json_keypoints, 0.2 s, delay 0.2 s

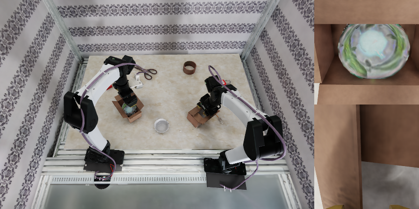R 268 -190 97, 17 19 -97, -73 -64 -25, 25. L 277 215 160, -1 1 -100, -75 -66 0, 92. Camera -193 -7 925, 50 6 -87, 9 -100 -2
{"right": {"points": [248.0, -213.3, 213.2, 284.7, -175.9, 102.9, 251.8, -204.8, 91.4]}, "left": {"points": [277.7, 213.0, 280.4, 234.5, 177.8, 160.2, 319.2, 251.7, 160.7]}}

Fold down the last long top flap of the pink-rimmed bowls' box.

{"right": {"points": [241.9, -222.2, 188.2, 282.0, -183.6, 79.3, 248.7, -213.4, 66.4]}, "left": {"points": [277.5, 213.1, 280.5, 233.9, 177.9, 160.2, 319.2, 252.1, 160.7]}}
